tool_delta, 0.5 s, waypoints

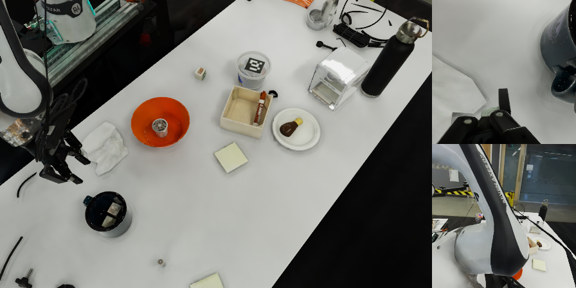R -343 788 326, 45 87 -21, -7 -20 -98, 55. Camera 903, 1 89 46, 100 -1 0

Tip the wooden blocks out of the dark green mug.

R466543523489515559499
